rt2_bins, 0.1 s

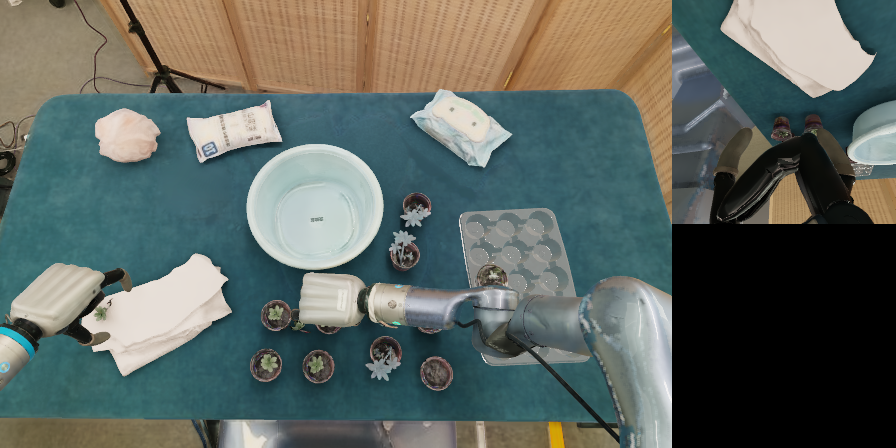R 351 -4 75, -25 5 -97, 15 99 1, 71, tips -22 84 129, -36 143 144, -29 81 87, -42 78 75, -55 82 61. L 360 326 177, -18 -50 -85, 94 -33 0, 66, tips 33 81 127, 49 137 137, 46 76 89, 53 76 66, 69 76 56. Camera 209 -26 859, 37 0 -93, -6 -100 -2

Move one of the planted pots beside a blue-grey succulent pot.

0 128 128 122 128 128 128 80 128 128 128 128 128 128 128 128 128 128 128 128 128 128 128 128 128 128 128 128 128 58 128 128 128 128 128 128 128 128 128 128 128 128 128 128 128
